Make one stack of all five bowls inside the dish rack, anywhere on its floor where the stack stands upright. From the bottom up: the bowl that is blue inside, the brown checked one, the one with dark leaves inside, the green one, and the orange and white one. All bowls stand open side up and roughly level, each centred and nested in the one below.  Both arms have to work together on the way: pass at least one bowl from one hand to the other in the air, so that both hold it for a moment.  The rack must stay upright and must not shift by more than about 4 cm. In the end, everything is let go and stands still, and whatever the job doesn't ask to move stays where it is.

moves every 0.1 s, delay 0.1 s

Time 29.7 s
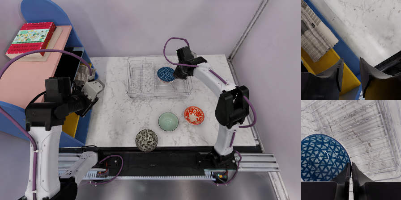C560 R533682397494580560589532467004 L428645331518577561571533438029

R507516514502505498498 L500503500
R507515513501505498498
R508514513501505498498
R508515513501505498498
R507514511501504498498
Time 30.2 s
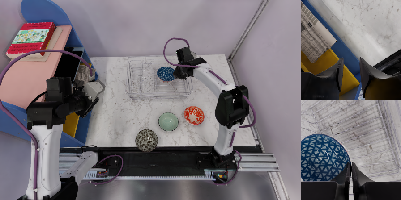C560 R533683399495579561588532466004 L428646331518578560571532437029

R505512508500503498498
R504508504
R503502501
hold
R499498499
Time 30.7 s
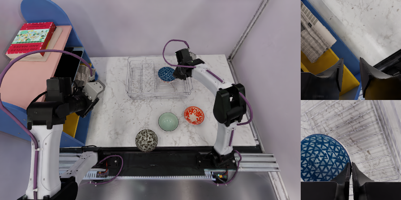C560 R534686401498579561588531463004 L428646331518578560571532437029

R499498499
R499498499
R499498499
R500498499
R500498499
hold
R500498499
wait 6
R500506499
R500514498501500499498
R500523498501500498498
R500529499502501497498
R501525503504501496498
R499521507506501496498
